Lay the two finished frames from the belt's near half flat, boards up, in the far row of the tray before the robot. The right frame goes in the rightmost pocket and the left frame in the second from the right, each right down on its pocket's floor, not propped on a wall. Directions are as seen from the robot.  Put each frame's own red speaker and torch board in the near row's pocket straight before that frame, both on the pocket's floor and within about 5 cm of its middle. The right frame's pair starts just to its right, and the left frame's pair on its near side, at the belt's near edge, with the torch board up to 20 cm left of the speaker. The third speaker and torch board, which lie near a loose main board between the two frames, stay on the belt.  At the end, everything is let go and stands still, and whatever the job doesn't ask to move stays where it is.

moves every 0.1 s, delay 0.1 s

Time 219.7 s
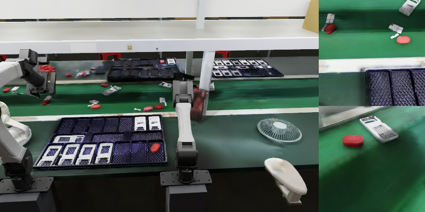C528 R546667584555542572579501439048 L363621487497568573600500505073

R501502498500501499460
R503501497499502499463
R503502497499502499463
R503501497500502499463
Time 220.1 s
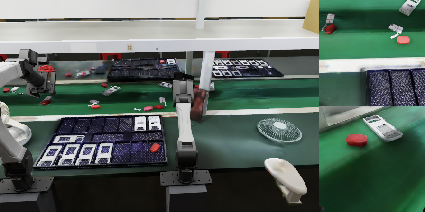C528 R545667584554543573580501440038 L363621487497568573600500505073

R503501497
R502502497
R501502497
R501502498
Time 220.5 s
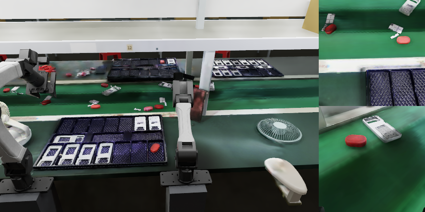C528 R546667584555542572579501439038 L363621487497568573600500505073

R501502498
R501502498
R501501498
R501501498
R501501498
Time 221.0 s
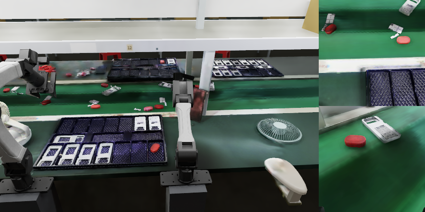C528 R546667584556541572579501439038 L363621487497568573600500505073

R501501498
R501501498
R500493499500500500490
R501484500502500500490
R497470498504499500490
R494456497507499500490
R488450488508499500490
R482445481510499500490
R479444476511498500490
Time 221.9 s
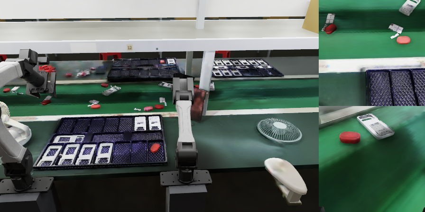C528 R547666576558543570578498437038 L363621487497568573600500505073

R472443476512498501490
R471448483511497501490
R471454482511497502490
R473460479511498502490
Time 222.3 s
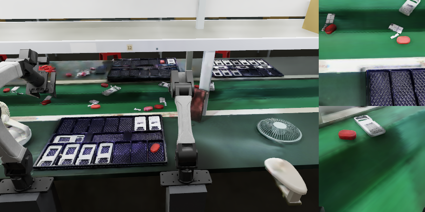C528 R541661565557541571578498438038 L363621487497568573600500505073

R476463479510498503490
R475462479510498503490
R474461478510497503490
R476460485510497503490
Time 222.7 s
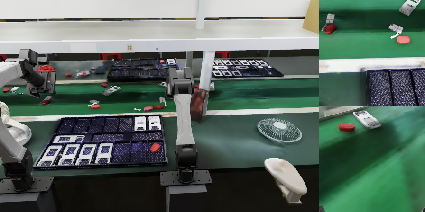C528 R536661552557541571579497438038 L363621487497568573600500505073

R475461484510495504490
R475463480510495504490
R477466481509495504490
R475466482509494505490
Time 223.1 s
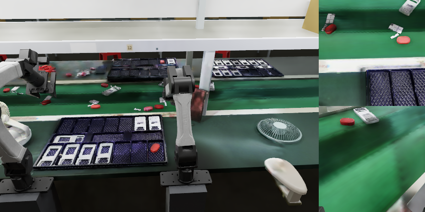C528 R531660541555542572580496440038 L363621487497568573600500505073

R474467479509493505490
R474468476509492505490
R472469476508491506490
R472471475507490506490
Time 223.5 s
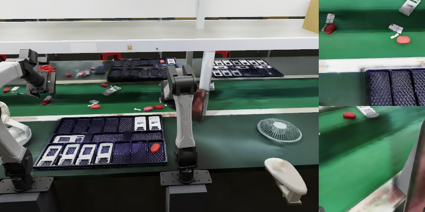C528 R527658529552543574583496444038 L363621487497568573600500505073

R471472475507490506490
R474474485507491506490
R474476485506490507490
R473478480505489507490
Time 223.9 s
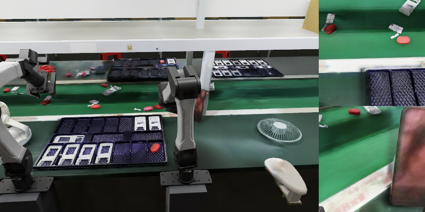C528 R524656518547544576586496449038 L363621487497568573600500505073

R471479473504488507490
R473478484506490507490
R474478484506490507490
R473480478504489507490
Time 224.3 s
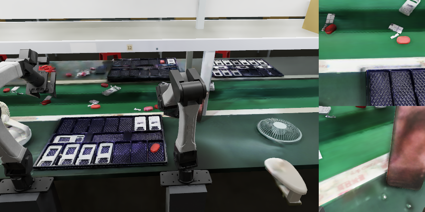C528 R520655505540547578590496456038 L363621487497568573600500505073

R471481471503488507490
R474480483505490508490
R474481484505490508490
R474483478504489508490
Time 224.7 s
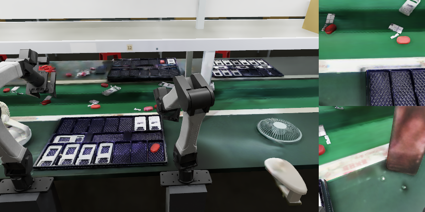C528 R516654496535550580593496463038 L363621487497568573600500505073

R471484470503488508490
R474482481504490508490
R474483482504490508490
R474485476503490508490
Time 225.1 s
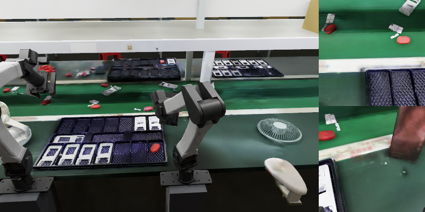C528 R513654485527553581596495471038 L363621487497568573600500505073

R473486468502489508490
R477484480504492508490
R478483481504493508490
R478485475502492508490
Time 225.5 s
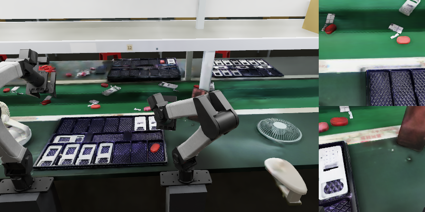C528 R509654473518556581598494482038 L363621487497568573600500505073

R475485468502491508490
R478484480504494509490
R478485480504495510490
R478487474502495509490
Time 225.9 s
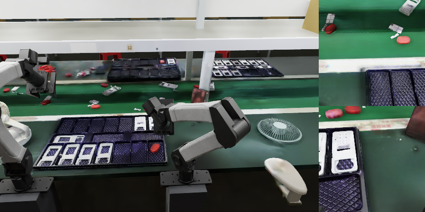C528 R505654462511559580599493492038 L363621487497568573600500505073

R477486474502495510490
R474485475502496512490
R471484473502496514490
R471481481503498516490
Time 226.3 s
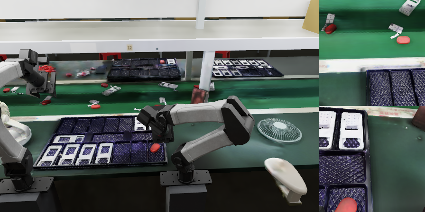C528 R504657449507563578599485504038 L363621487497568573600500505073

R467484482503500518490
R468490479501499517490
R469494480500499516490
R472499487500502517490
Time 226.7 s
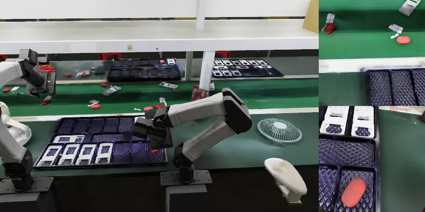C528 R501658442501562578599487509038 L363621487497568573600500505073

R477503493500503516490
R481507495499502513490
R486509495498501510490
R487506495498500508490
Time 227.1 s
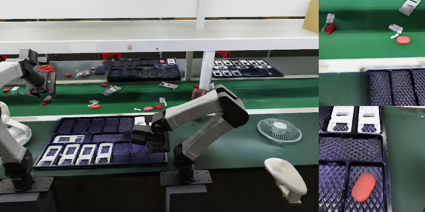C528 R498661441498561579600494507038 L363621487497568573600500505073

R487504495498500507490
R486503496498500507490
R486503496498500508490
R486503496498499508490
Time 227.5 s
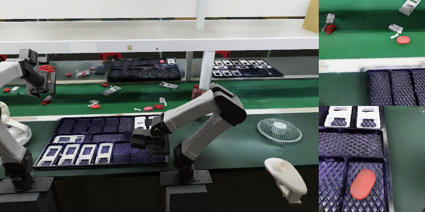C528 R498665441499561579600494506038 L363621487497568573600500505073

R487503496498499507490
R487500496498499507490
R486497496498499507490
R486496496498499507490
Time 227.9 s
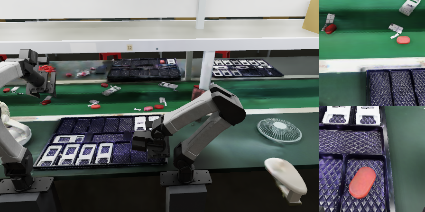C528 R499667441499561579600494506038 L363621487497568573600500505073

R485495496498499507490
R485495496498499507490
R485495497498499507490
R487495497498499506490
R490496497498499505490
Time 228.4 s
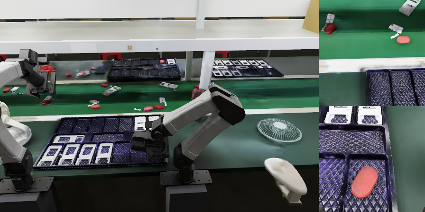C528 R497667440497561579600496506038 L363621487497568573600500505073

R491496497499500504490
R492495498499500504490
R494496499499500503490
R497498500
